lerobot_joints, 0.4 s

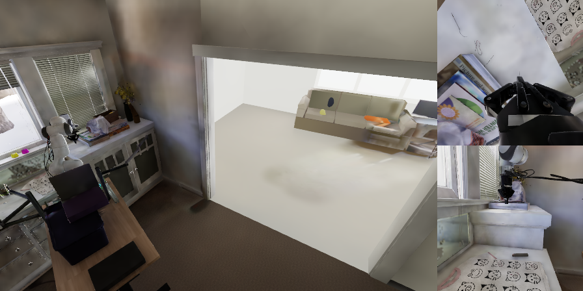R joints -23 14 8 -101 -3 116 9, 605 -176 271, 0 0 -100, 39 92 0, 2. Camera -2008 -5 1477, 63 -58 -52, -68 -73 0
{"j1.pos": -23.4, "j2.pos": 14.3, "j3.pos": 8.0, "j4.pos": -100.9, "j5.pos": -2.5, "j6.pos": 115.7, "j7.pos": 8.8, "grip.pos": 2}

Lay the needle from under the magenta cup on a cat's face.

{"j1.pos": -23.4, "j2.pos": 14.1, "j3.pos": 8.1, "j4.pos": -99.7, "j5.pos": -2.4, "j6.pos": 113.7, "j7.pos": 8.6, "grip.pos": 0}
